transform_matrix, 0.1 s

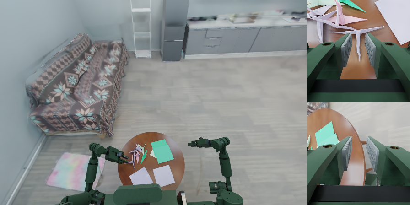R 513 -407 127, 37 44 -82, -8 -86 -50, 25. L 437 150 66, 3 -57 -82, -100 -5 0, 24. Camera -62 -45 1274, 69 -4 -72, -6 -100 0
right matrix: 0.926 -0.078 0.369 0.513 -0.247 -0.864 0.438 -0.407 0.285 -0.497 -0.820 0.127; gripper: 0.025
left matrix: 0.038 -0.999 0.030 0.437 -0.818 -0.048 -0.573 0.150 0.574 -0.003 -0.819 0.066; gripper: 0.024

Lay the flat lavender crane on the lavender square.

right matrix: 0.926 -0.078 0.369 0.513 -0.247 -0.865 0.438 -0.407 0.285 -0.496 -0.820 0.127; gripper: 0.026
left matrix: 0.039 -0.999 0.028 0.436 -0.819 -0.048 -0.572 0.148 0.572 -0.001 -0.820 0.055; gripper: 0.026
